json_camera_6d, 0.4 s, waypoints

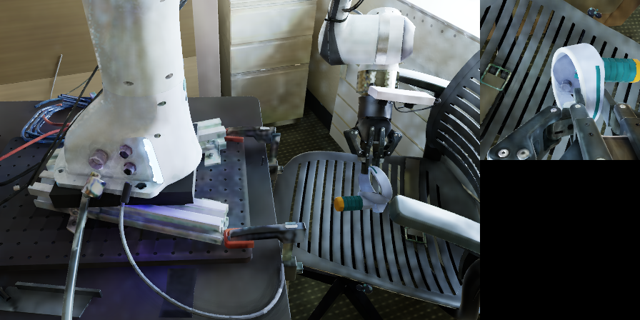R 296 21 904, -6 100 7, -98 -4 -22, 22. Camera 460, 0 -77 -64
{"arm": {"position": [0.296, 0.021, 0.904], "rotation": [0.215, 0.084, -0.973, -0.975, -0.039, -0.219], "gripper": 0.022}}

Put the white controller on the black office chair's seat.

{"arm": {"position": [0.305, 0.028, 0.913], "rotation": [0.239, 0.075, -0.968, -0.970, -0.030, -0.242], "gripper": 0.000}}
